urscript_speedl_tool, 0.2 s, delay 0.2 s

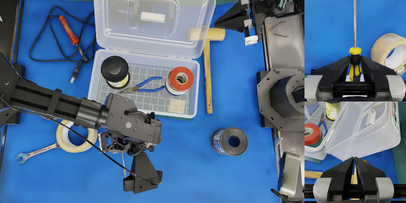R 218 535 332, -91 42 -7, -12 -9 99, 0. L -57 597 1, -35 93 -8, -92 -36 -15, 17. Camera 669, 5 98 19, 100 -5 0

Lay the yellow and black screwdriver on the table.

speedl(in_tool([0.000, 0.000, 0.000, 0.00, 0.00, 0.00]), a=5) # right
rq_move(254) # right
speedl(in_tool([0.001, -0.019, 0.039, 0.02, -0.11, 0.36]), a=5) # left
rq_move(255) # left
